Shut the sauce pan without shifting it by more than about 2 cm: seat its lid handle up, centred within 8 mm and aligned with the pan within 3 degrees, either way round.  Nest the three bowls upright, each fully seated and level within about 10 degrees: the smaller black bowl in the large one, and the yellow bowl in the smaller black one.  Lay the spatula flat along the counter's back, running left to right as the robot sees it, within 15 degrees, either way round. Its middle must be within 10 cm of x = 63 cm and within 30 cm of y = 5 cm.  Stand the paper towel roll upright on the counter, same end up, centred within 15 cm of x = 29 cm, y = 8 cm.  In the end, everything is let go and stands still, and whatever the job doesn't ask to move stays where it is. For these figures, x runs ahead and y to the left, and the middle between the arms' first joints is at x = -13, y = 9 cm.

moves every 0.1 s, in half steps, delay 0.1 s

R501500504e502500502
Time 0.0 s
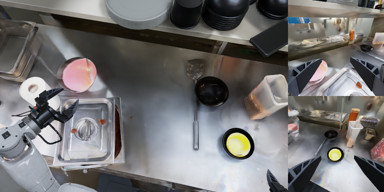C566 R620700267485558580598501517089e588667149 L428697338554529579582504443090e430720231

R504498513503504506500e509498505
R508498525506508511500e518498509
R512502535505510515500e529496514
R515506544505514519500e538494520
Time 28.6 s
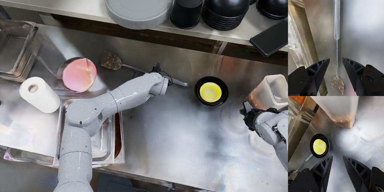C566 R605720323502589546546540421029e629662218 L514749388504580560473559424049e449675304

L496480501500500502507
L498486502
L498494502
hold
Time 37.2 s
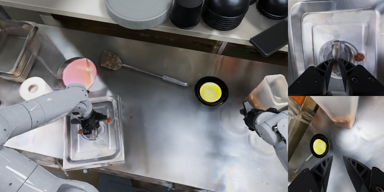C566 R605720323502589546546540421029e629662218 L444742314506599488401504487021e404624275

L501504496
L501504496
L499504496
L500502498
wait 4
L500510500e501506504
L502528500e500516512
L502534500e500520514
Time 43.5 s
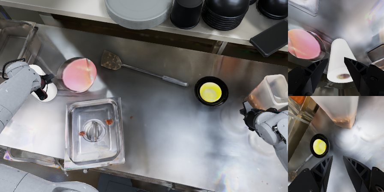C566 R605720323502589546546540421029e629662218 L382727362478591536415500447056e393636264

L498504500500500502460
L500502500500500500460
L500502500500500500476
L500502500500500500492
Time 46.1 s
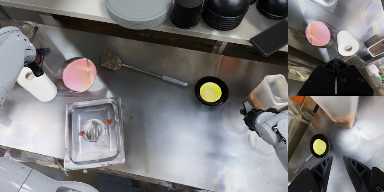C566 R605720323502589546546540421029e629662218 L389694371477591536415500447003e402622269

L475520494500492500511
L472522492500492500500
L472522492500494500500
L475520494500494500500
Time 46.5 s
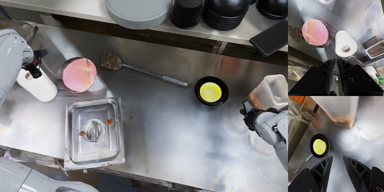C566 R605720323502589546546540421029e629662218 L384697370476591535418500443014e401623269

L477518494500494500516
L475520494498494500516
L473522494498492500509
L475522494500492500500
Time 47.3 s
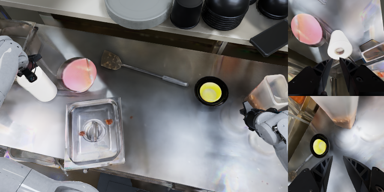C566 R605720323502589546546540421029e629662218 L376703368473591533423501436035e399626269

L473520494500494502510
L474520492498494502500
L479520493498494500500
L481518495500494500500
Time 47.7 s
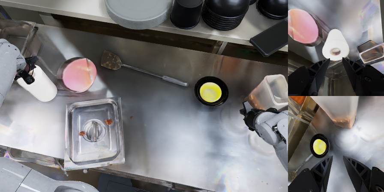C566 R605720323502589546546540421029e629662218 L371707367471591531426500433045e399628269

L485516496
L485512496500496500515
L483512495500494500515
L485512496500496500509
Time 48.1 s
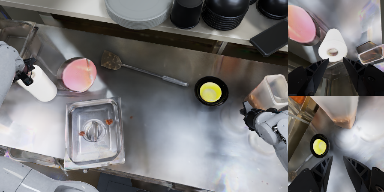C566 R605720323502589546546540421029e629662218 L368709366471591531428500431058e399629270

L487512496
L487512496498496500500
L487510496
L489508498
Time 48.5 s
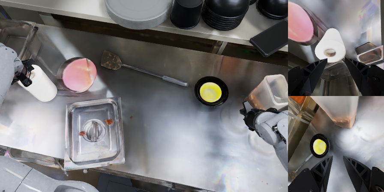C566 R605720323502589546546540421029e629662218 L366711365470591529430500429059e398630270

L492506499
L492506499500498500500
L491508497
L491508497500496500500
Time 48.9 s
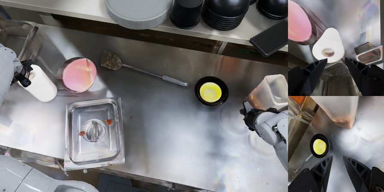C566 R605720323502589546546540421029e629662218 L365712365470591529430500428059e399630271

L491508497
L491508497
L492508499
L489508498500498502500
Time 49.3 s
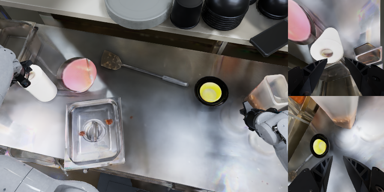C566 R605720323502589546546540421029e629662218 L363713365470591529431500427059e398631271

L489508498
L494506499
L496504499
hold
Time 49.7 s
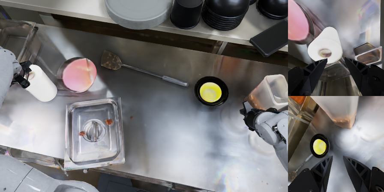C566 R605720323502589546546540421029e629662218 L362714365469591529432500427059e398631271

hold
L496512503
L493524505500498500500
L492522503
L494522503
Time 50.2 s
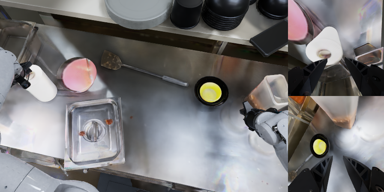C566 R605720323502589546546540421029e629662218 L361717365469591528432500426059e399633273

L495526507
L496520503
L498522502
L499524504
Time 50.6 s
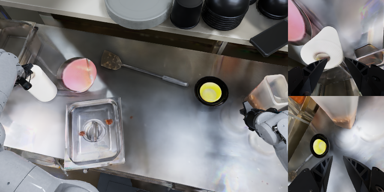C566 R605720323502589546546540421029e629662218 L361721366469591529432500426059e400634274

L496520501
L496518503
L497520505
L498522502
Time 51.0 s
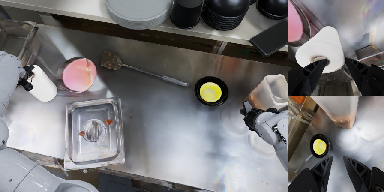C566 R605720323502589546546540421029e629662218 L360725366469591528432500426059e400635276

L498516502
L500508502500500500460
L500502502502500500460
L500500502502500500460
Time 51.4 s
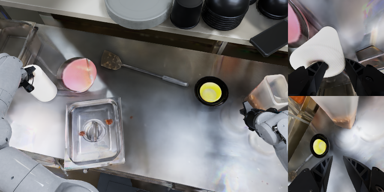C566 R605720323502589546546540421029e629662218 L359727366469591529432500426038e401636277

L502500502500500500462
L504500501500500500464
L502500502500500500464
L502500502500500500464
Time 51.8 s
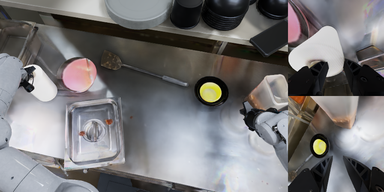C566 R605720323502589546546540421029e629662218 L360727366469591528432499426037e400635276

L502468502
L502438500
L499412508
L499408508
L499406508
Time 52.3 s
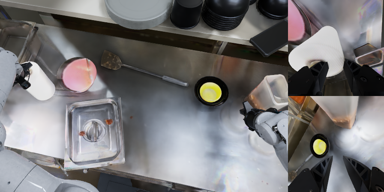C566 R605720323502589546546540421029e629662218 L360713365469591527432499426037e400631274

L500402510
L497398509
L495398509
L497434509
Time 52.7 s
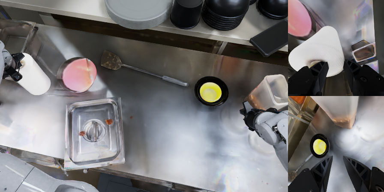C566 R605720323502589546546540421029e629662218 L360697366469591527432499426037e401627272

L497470507
L498492502
L498494502
L498494500
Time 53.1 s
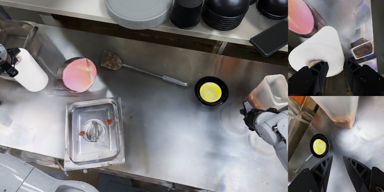C566 R605720323502589546546540421029e629662218 L360694366469591528432499426037e401626272

L498494500
L498496502
hold
hold
hold
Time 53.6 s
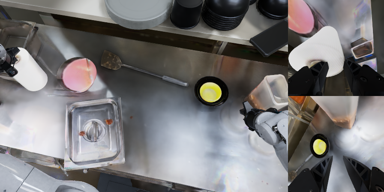C566 R605720323502589546546540421029e629662218 L360693367469591528433500426037e402625272

hold
L518496511500506500490e505496503
L572488541502518502490e516486512
L650478577505534505490e532474525
L733478598506552509490e551464538
L802490588506566509490e567460548
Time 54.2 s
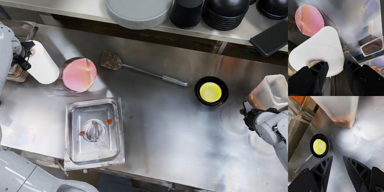C566 R605720323502589546546540421029e629662218 L387689380473588538419501442037e407621275

L702502544501544506490e546474531
L728518517499550506490e554478536
L811540492499566508490e575478547
L754534481496554503490e561482537
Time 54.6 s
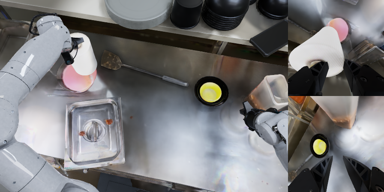C566 R605720323502589546546540421029e629662218 L442691387488586549402499479037e418616283

L738550441493554505490e562490534
L781568395494568503490e578492540
L727558404492556501490e562494530
L670558389490546504490e555500525
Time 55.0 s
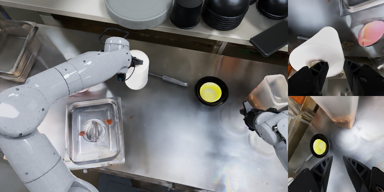C566 R605720323502589546546540421029e629662218 L490701371506588546402498518037e432613290

L680558363492550499490e561504526
L687564333488556498490e565504524
L598542395492532501490e539504516
L538518457496514501490e517504507
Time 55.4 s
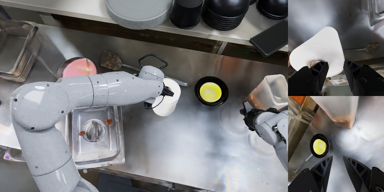C566 R605720323502589546546540421029e629662218 L520711347520590538411500546037e441614294

L507506491
L498504498
L496504499
L496504501
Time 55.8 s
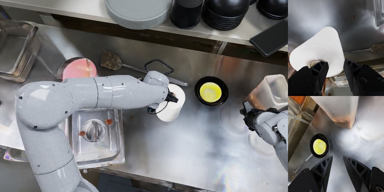C566 R605720323502589546546540421029e629662218 L521711345520591537412500547037e442614294

L496502501
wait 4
L500532502e508514511
L500588502e521540531
L499608494e524550535
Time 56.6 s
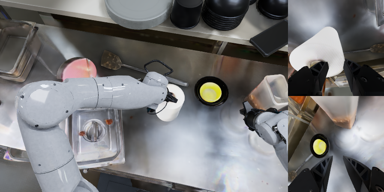C566 R605720323502589546546540421029e629662218 L521721347521590538412500547037e443617296

L498568488e516532522
L501520494
hold
hold
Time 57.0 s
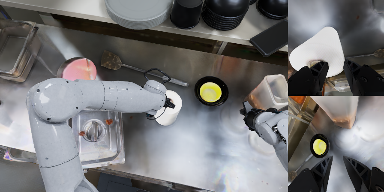C566 R605720323502589546546540421029e629662218 L520726345520591537412500547038e445621299

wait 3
L502500502500500500520
L502500502500500500520
L500500500500500500517
hold
hold
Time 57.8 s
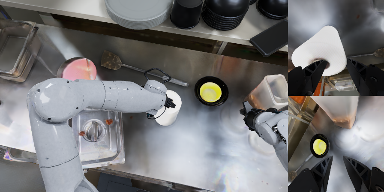C566 R605720323502589546546540421029e629662218 L521726346520591537412500547055e445621299

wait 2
L500488500
L500476500
L500448500
L500428502
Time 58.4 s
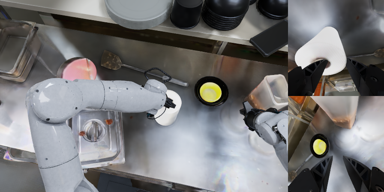C566 R605720323502589546546540421029e629662218 L520721344520591536412500547055e443618297

L491420483504498499518
L480420463504498499518
L476422453502500498527
L474422456502500498519
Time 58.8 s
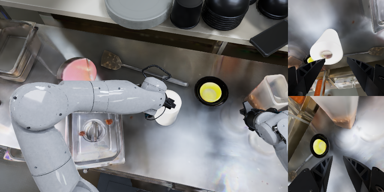C566 R605720323502589546546540421029e629662218 L517709338519591536412500547079e438612292

L486450476504500499510
L497476494
L500492500
L500494502
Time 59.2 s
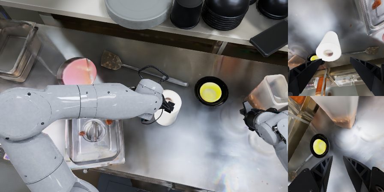C566 R605720323502589546546540421029e629662218 L515703334520591537412500547089e434609288

L500494502
L500494502
L500496502
hold
hold
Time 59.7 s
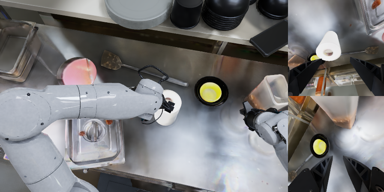C566 R605720323502589546546540421029e629662218 L515703334520591538412500547089e434609287

hold
hold
hold
hold
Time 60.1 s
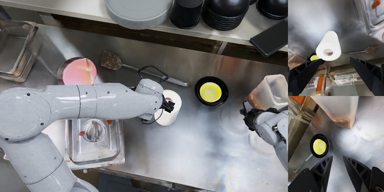C566 R605720323502589546546540421029e629662218 L515703334520591538412500547089e434609287

hold
hold
hold
hold
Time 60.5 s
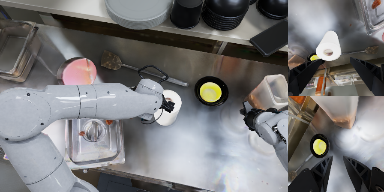C566 R605720323502589546546540421029e629662218 L515703335520591538412500547089e434609287

hold
hold
hold
hold
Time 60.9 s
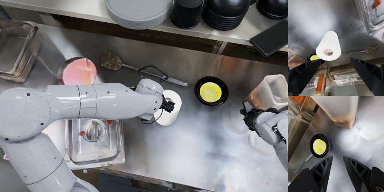C566 R605720323502589546546540421029e629662218 L515703335520591538412500547089e434609287

done
